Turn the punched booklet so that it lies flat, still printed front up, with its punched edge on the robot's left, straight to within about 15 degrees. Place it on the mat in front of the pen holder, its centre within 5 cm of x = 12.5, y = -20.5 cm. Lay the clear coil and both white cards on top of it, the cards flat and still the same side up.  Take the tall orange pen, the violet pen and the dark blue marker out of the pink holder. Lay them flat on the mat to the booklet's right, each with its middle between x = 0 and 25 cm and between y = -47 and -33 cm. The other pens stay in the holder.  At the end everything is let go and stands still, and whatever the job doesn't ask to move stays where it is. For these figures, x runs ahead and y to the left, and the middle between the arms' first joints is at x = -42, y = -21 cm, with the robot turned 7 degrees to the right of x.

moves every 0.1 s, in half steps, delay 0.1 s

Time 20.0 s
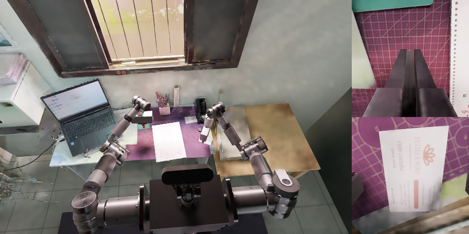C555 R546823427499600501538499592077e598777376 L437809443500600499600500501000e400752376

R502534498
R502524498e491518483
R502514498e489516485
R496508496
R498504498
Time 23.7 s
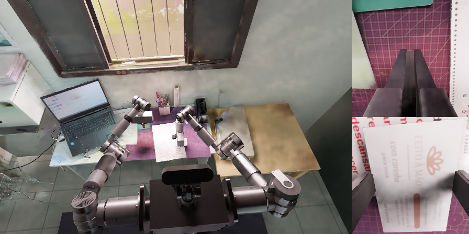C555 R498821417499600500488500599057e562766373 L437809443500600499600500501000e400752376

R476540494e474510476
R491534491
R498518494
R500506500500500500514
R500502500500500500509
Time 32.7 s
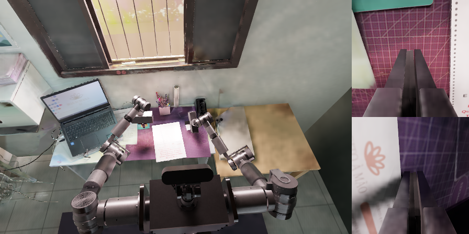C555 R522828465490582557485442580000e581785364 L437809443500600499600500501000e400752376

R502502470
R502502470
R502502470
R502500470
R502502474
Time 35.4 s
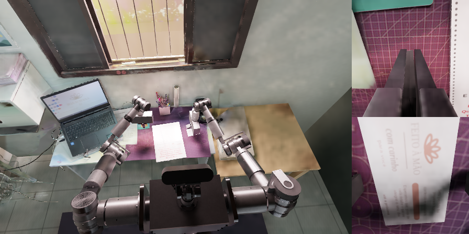C555 R526828444498600501482499598076e571763378 L437809443500600499600500501000e400752376

R500504500
R500502498500500498495
R498502500500500500495
R498500500500500500494
R500500500500500500494
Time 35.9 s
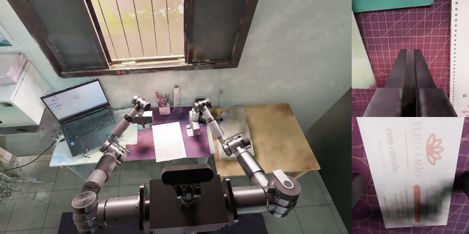C555 R526829443499600501482499598072e571764378 L437809443500600499600500501000e400752376

R500500500500500500494
R500500500500500500494
R500500502500500500494
R500502502500500500494
R500500500500500500494
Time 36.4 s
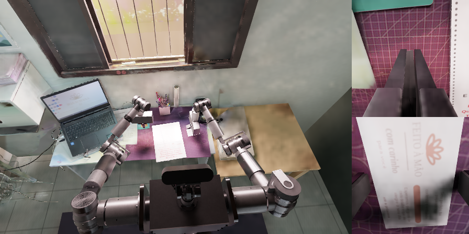C555 R526829443499600500483499598065e571763378 L437809443500600499600500501000e400752376

R500500500500500500494
R500500500500500500494
R500500500500500500494
R500500502500500500494
R500500500500500500494
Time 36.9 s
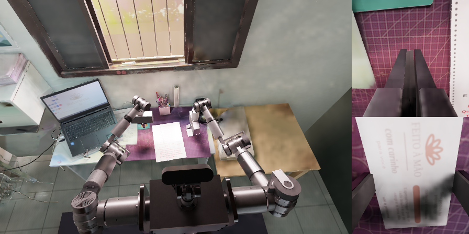C555 R526829443499600500483499598057e571763378 L437809443500600499600500501000e400752376

R500500500500500500494
R500502500500500500494
R500502500500500500494
R500500500500500500494
R500500500500500500494
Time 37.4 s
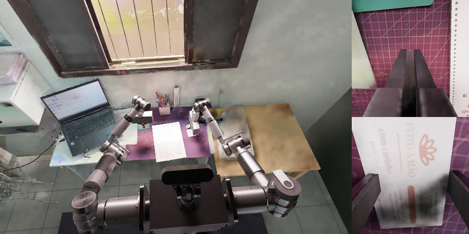C555 R526829443499600500483500598049e571763378 L437809443500600499600500501000e400752376

R500500502500500500494
R500500502500500500494
R500500500500500500494
R500500498500500500494
R500502500500500500495
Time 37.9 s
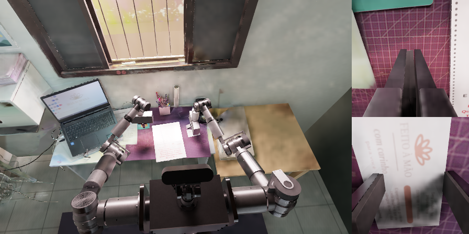C555 R526829444499600500483499598042e571763378 L437809443500600499600500501000e400752376

R500502500500500500495
R500500500500500500507
hold
hold
hold
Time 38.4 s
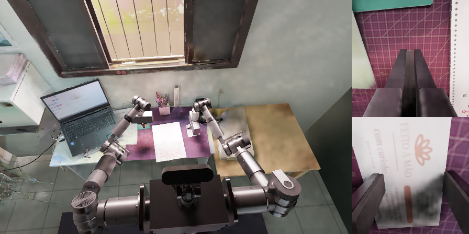C555 R526829444499600500483499598042e571763378 L437809443500600499600500501000e400752376

R498474498
R496448498
R478448474
R460458449502502500500
R443482426
R436496415500502500500
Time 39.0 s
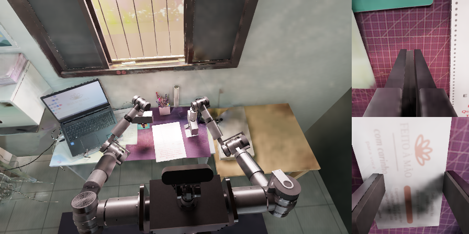C555 R521819436499600501484499599043e568765376 L437809443500600499600500501000e400752376

R435502409
R433502409500502502500
R434502411
R433500409500500500500
R438504417
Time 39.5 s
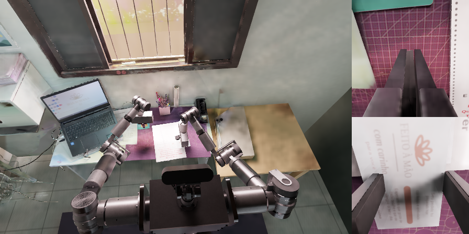C555 R505819414499600501487499599043e560773365 L437809443500600499600500501000e400752376

R443510426500502502500
R467528453
R486544479e511516493
R498534494e518508507
R506516500
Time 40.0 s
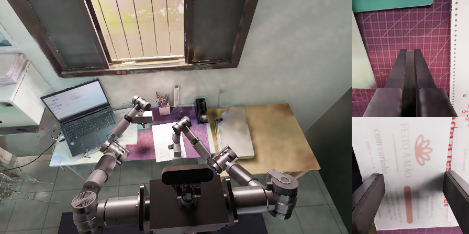C555 R495825401498600500488499599043e556778358 L437809443500600499600500501000e400752376

R502506500500500498514
R502502500500500500509
hold
hold
hold
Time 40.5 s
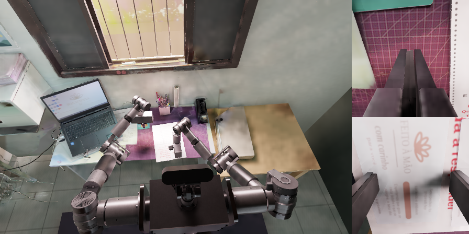C555 R496827401499600500488499599052e557778358 L437809443500600499600500501000e400753375

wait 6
R500470500 L517486519514520497540
R500442500 L531472540529542494540
R524430498500508500500 L540462551537556493540
R549426494500516500500 L548454558543564491517
R589444489502528500500e557522518 L550452562545566489500
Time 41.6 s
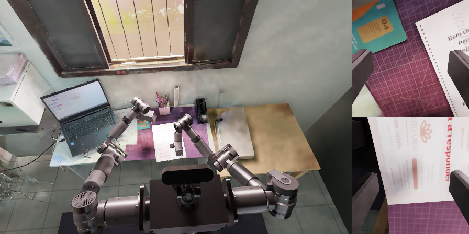C555 R500816399500600499492501600052e558777360 L445802452510597520594497467053e395754374

R620464483502538500500e581540512 L548452562545566489500
R638478482502540500500 L548454562545564489500
R636476480500540500500 L548454562545564489500
R636476478500540500500 L548454560545564489500
R634476478502542500500 L546454560545564487500
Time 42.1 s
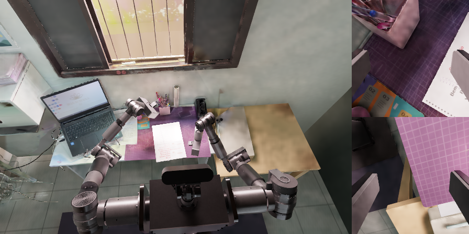C555 R531805394500600500526500597052e577784363 L460789469542579544556516418055e388755372

R634476478500542500500e682478566 L544470555537552489500
R651474491502540496500 L542484551527538492500
R645474491502540496500 L545506539512518497500
R636474484502538496500e650464511 L544524533
R603480490502528496500 L533522517
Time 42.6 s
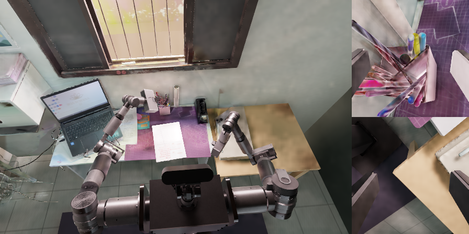C555 R564798387498600499560502580052e613781371 L471786482563565544527535410055e392751375

R575486496502520498500 L518510505
R534494497500510500500 L506500500
R512500501e518492501
hold
hold
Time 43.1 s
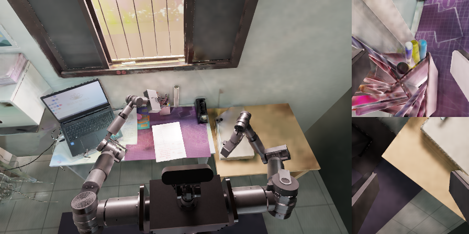C555 R576796385499600500569500572052e628778371 L474788483563565543526535410055e397750376

hold
hold
L507512509502504500460
L511526517504506502460
L513518513502502502476
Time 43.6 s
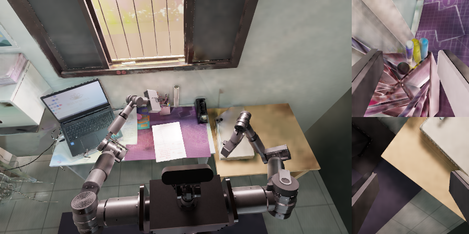C555 R577796385500600500569500572052e628777371 L475790485563565543524536410028e398749377

L512508505500500500492
L506502502
hold
hold
hold
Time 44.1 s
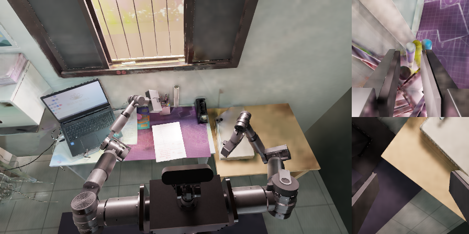C555 R577796385500600500569500572052e628777371 L476792486563565543524537410013e401748377

hold
L504504502
L510508505
L510508505
L510508505
L508506505
L508504503
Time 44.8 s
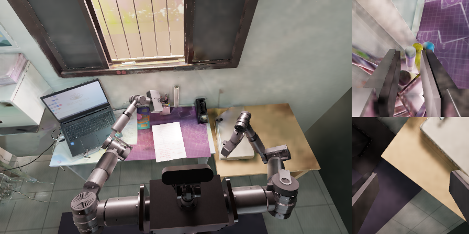C555 R577796385500600500569500572052e628777371 L478794487563565543524537410013e404747378

L504504502
L504504502
L502502502500500500486
L502500500500500500486
L500500500500500500495
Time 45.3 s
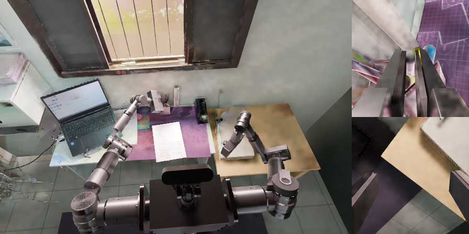C555 R577796385500600500569500572052e628777371 L479795488563565543524537410005e406746378

L500500500500500500495
L500500500500500500495
hold
hold
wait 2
L501476492500500500505
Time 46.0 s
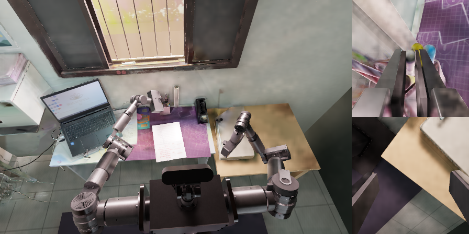C555 R577796385500600500569500572052e628777371 L479795488563565543524537410005e405746378

L501454484
L500434478
L498422474
L498404470
L499392466
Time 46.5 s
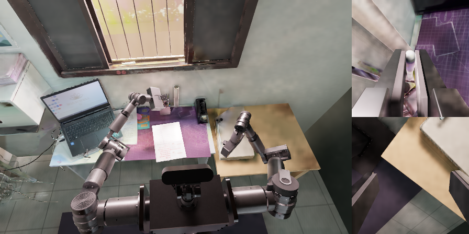C555 R577796385500600500569500572052e628777371 L480779482563564543524536410006e399746378

L501394456498496500500
L504406448494492498500
L510448425473474492500e500518494
L515484403453454486500e519538491
L532512400449452484500
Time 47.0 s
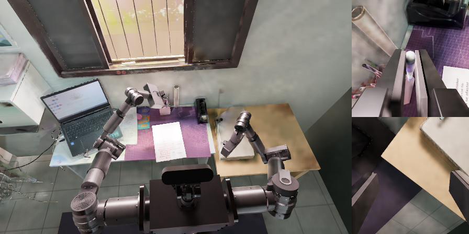C555 R577796385500600500569500572052e628777371 L480759466559569542540520411006e395744378

L533528410449454486500
L533538430449454486500
L532542444447452484500
L536552453445450484500
L539558459445450484500
